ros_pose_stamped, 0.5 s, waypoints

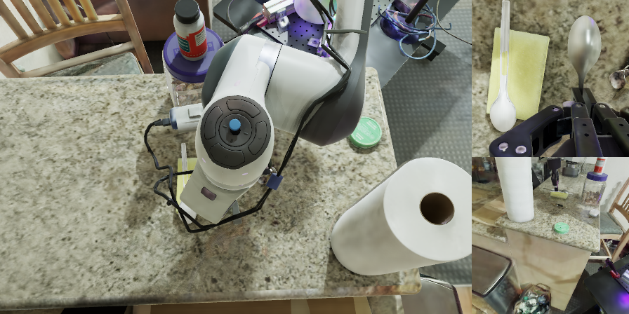R 642 231 73, -11 -14 -98, -79 62 0, 6. Camera 792 382 733, -26 -25 -93, -67 74 0
pose: {position: {x: 0.6417, y: 0.2310, z: 0.0728}, orientation: {x: 0.434, y: -0.896, z: 0.041, w: 0.081}}
gripper: {position: 0.0055}

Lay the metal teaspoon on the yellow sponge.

pose: {position: {x: 0.6860, y: 0.2063, z: 0.0622}, orientation: {x: 0.414, y: -0.905, z: 0.037, w: 0.087}}
gripper: {position: 0.0003}
